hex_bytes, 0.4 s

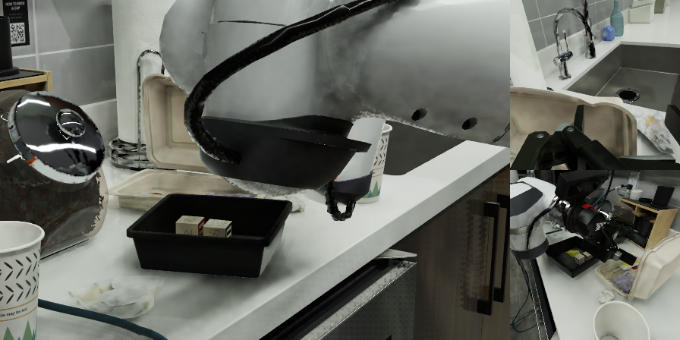R 32 186 1235, 3 18 98, 99 11 -5, 78. Camera 366, 0 25 97, 100 0 0

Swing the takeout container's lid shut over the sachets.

8A17748016D266DB171D9
